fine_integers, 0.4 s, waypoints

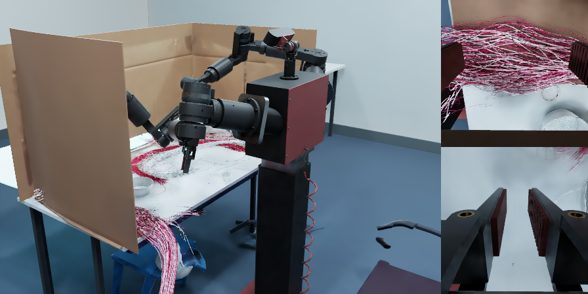R 377 74 90, 16 14 -98, 83 -56 6, 20. L 372 477 193, -1 3 -100, 100 2 -1, 86. Camera -817 1438 848, 56 -76 -34, -81 -59 0
37661,7424,9010,-27138,-14602,-3274,2016,37175,47672,19265,-21793,-22263,-209,8560

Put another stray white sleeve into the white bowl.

32026,-441,4847,-28940,-12057,-280,2196,37177,47686,19270,-21797,-22265,-207,8560
